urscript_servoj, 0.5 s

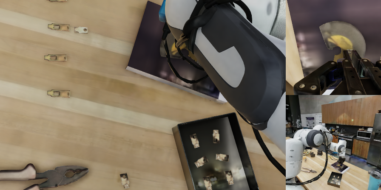R joints -3 16 -7 -113 3 129 103, 597 -100 34, 0 0 -100, 91 -42 0, 11. Camera 297 206 695, 27 -27 -92, -7 -96 26
servoj([-0.0446, 0.2767, -0.1253, -1.9723, 0.0506, 2.2565, 1.8007])
rq_move(222)

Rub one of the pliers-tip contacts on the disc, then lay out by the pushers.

servoj([0.0246, 0.2809, -0.2347, -1.9796, 0.0994, 2.2485, 2.5658])
rq_move(255)
